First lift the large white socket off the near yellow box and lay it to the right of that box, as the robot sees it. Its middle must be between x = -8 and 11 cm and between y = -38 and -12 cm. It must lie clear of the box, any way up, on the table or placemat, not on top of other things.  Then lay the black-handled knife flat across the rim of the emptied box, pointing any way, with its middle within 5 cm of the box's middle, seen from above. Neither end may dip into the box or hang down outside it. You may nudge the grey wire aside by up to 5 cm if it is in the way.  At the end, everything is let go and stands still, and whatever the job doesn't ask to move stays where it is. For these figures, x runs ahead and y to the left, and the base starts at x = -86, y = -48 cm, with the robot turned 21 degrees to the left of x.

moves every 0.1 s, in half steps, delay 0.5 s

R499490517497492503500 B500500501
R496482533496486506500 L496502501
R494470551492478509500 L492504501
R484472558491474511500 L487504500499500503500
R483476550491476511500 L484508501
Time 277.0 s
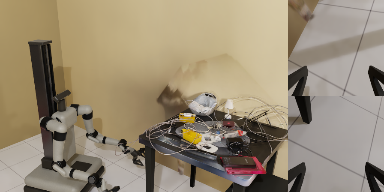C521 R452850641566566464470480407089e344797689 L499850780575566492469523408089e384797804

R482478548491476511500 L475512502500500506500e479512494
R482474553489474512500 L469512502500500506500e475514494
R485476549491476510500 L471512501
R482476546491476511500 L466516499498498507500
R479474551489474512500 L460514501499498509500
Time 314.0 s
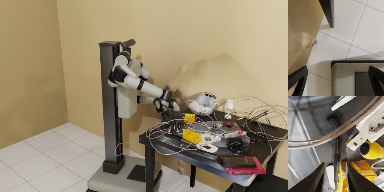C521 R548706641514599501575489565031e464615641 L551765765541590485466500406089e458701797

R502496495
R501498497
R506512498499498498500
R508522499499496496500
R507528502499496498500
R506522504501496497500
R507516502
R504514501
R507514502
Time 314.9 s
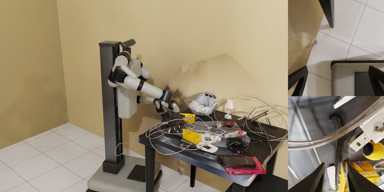C521 R548708640516599500574488566031e465616641 L551765765541590485466500406089e458701797

R508514504
R505512502
R505506502
R504504501
R504502501
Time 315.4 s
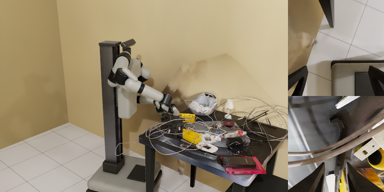C521 R549712639517599500573487567031e466619640 L551765765541590485466500406089e458701797

hold
hold
hold
hold
hold
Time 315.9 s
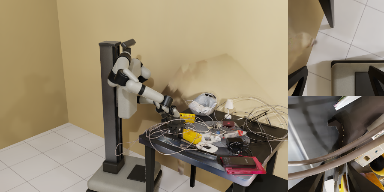C521 R549715640517599501573487568031e467620640 L551765765541590485466500406089e458701797

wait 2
R500498500500500500469
R500498500500500500469
R500498500500500500483
R500498500500500500490
R500498500500500500491
R500498500500500500491
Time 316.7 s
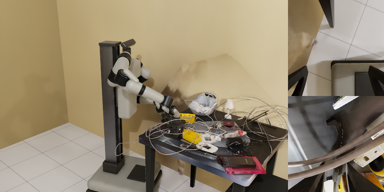C521 R550715640517599501573487568025e468620640 L551765765541590485466500406089e458701797

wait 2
R491486499497502503491
R485476499495504504491
R478468499492510507491
R473466490488516508491
R480476486488520508491
R490484484489522506491
R498492477490526501491
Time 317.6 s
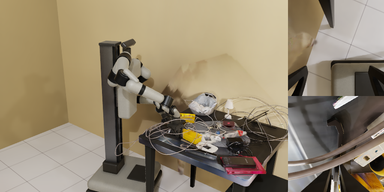C521 R550714640516599500573488567011e467620640 L551765765541590485466500406089e458701797

R501494478492526501491
R504490475494530500491
R508486476496530501491
R508482487503528501491
R510482499507524502491
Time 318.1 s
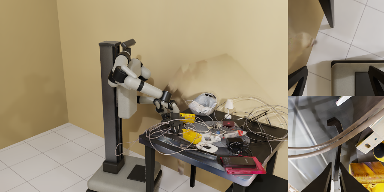C521 R547709637511599488583498556011e465616641 L551765765541590485466500406089e458701797

R505482507511524502491
R502482516516522503491
R501482532521518505491
R500480542521516505491
R497480558518506504491
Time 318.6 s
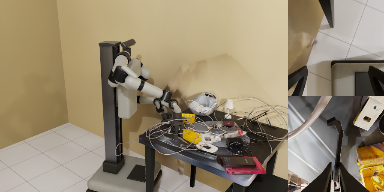C521 R549707632507598483594499534011e465615641 L551765765541590485466500406089e458701797

R496482573515494505491
R494484561510492505491
R493482558503490503491
R490480567501484502491
R494478560501484502491
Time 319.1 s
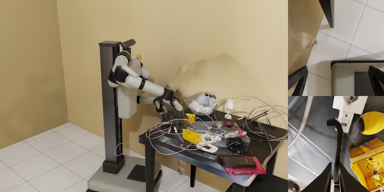C521 R549704638502600497598498518011e466615641 L551765765541590485466500406089e458701797

R497474552496484499491
R497470558493482498491
R495468570493476498491
R502464565490476497491
R501466563488474496491
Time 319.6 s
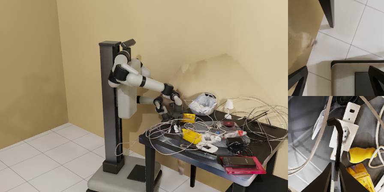C521 R549700654501600502596499527011e466613642 L551765765541590485466500406089e458701797

R503468563488476496491e510494503
R508474563490474497491e518502502
R513480561495470498491
R519494565498464501491
R528500567500462500491
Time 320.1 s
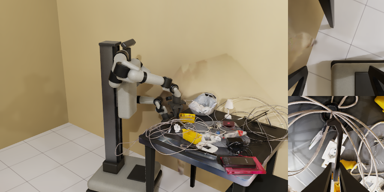C521 R549693669503600497590499543011e467610643 L551765765541590485466500406089e458701797

R534508560501464502491
R530518549502468506491
R533524550502466506491
R534526554502464506491
R531530553502466506491
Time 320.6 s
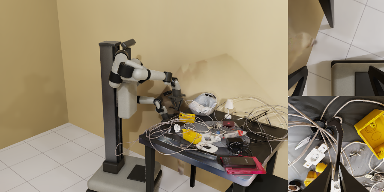C521 R553688684508599493576499565011e473611645 L551765765541590485466500406089e458701797

R526530544501470504491
R520526533501476504491
R512526521501486502491
R507524513500492500491
R501522508501494502491
